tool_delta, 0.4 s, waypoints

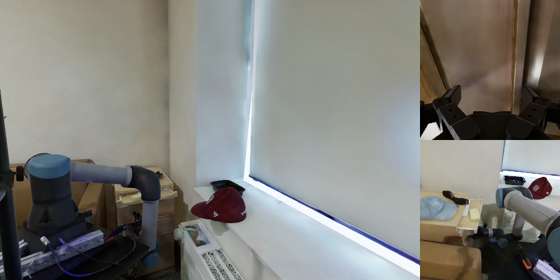R -504 721 1332, -67 -22 71, -16 97 16, 85. Camera 530, 0 13 99, 100 -2 0

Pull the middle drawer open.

R495493478501500499501
